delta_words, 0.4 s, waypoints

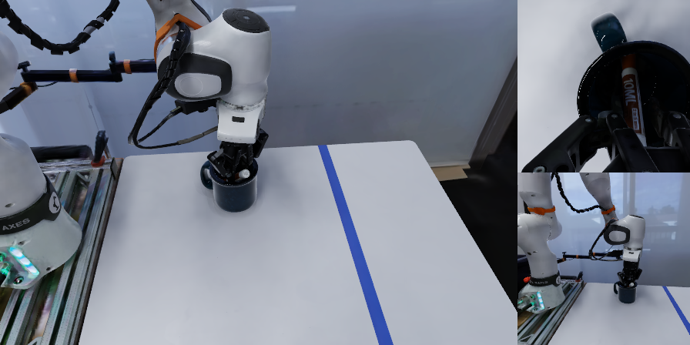R -46 567 605, -8 99 10, 76 0 66, 33. Camera 650, 0 68 73, 100 0 0

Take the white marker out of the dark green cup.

R near 1 tipaway 0 close 1
